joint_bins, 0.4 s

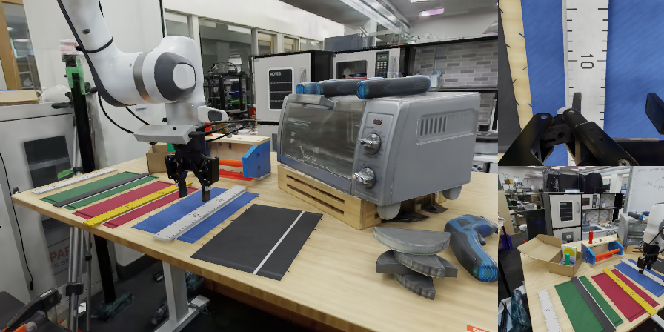R joints 7 14 2 -135 -2 147 7, 498 80 38, -3 -1 -100, -4 100 -1, 62. Camera -16 -410 305, 81 52 -28, 53 -85 -5

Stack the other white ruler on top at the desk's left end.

125 128 125 127 128 127 122 188
